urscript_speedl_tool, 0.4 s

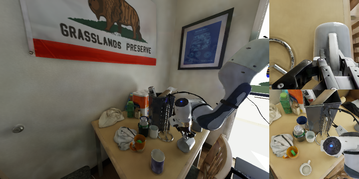R 391 469 554, 36 88 30, 60 2 -80, 25. Camera 571, 0 21 98, 100 -2 0

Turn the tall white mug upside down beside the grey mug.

speedl(in_tool([0.004, -0.001, 0.000, 0.01, -0.72, 0.00]), a=5)
rq_move(182)
